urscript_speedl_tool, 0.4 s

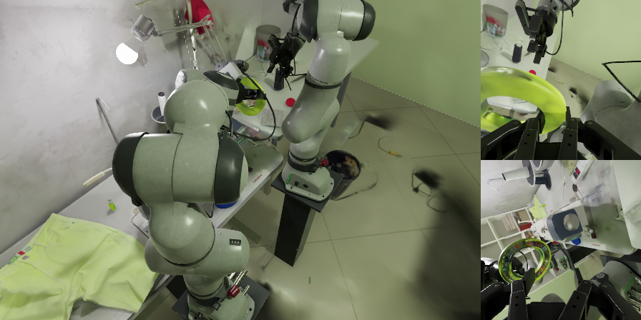R 135 732 1104, -50 47 -73, 55 82 15, 64. L 65 680 898, 68 52 52, 73 -43 -54, 33. Camera 1064, 0 75 66, 100 0 0

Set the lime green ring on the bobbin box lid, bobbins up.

speedl(in_tool([-0.043, -0.131, 0.040, 0.51, -0.14, 0.08]), a=5) # right
rq_move(70) # right
speedl(in_tool([0.027, 0.001, 0.019, -0.01, 0.07, -0.01]), a=5) # left
rq_move(254) # left
